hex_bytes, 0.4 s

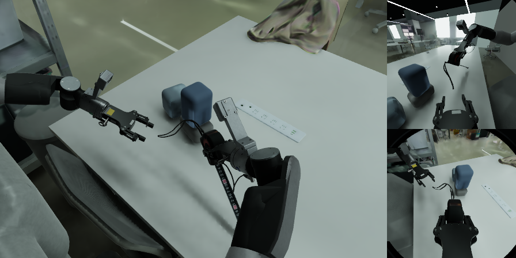R 58 657 546, -35 61 71, 90 1 44, 42. L -153 708 652, 89 34 -31, -33 0 -94, 55. Camera 853, 0 73 68, 100 0 0

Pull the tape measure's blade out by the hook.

56481594C7F14AC80DFFF80080080080080080036F
